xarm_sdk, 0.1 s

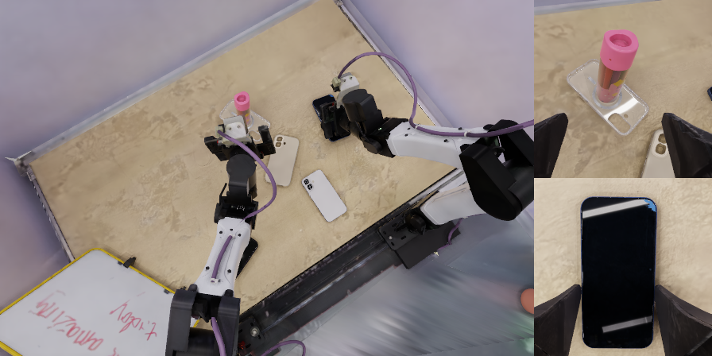R 364 -295 21, 68 -12 -72, -19 -98 -2, 71. L 438 -31 133, 85 -44 -27, -41 -89 18, 90. Camera 185 62 837, 17 -11 -98, -54 -84 0
right.set_servo_cartesian([364.1, -294.7, 20.6, -178.6, -43.6, -11.9])
right.set_gripper_position(673)
left.set_servo_cartesian([437.6, -30.9, 133.1, 145.4, -71.0, 8.6])
left.set_gripper_position(844)

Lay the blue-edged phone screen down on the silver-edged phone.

right.set_servo_cartesian([364.4, -293.7, 39.1, -178.5, -43.8, -11.9])
right.set_gripper_position(545)
left.set_servo_cartesian([418.4, -15.6, 140.5, 125.9, -59.5, 23.5])
left.set_gripper_position(846)
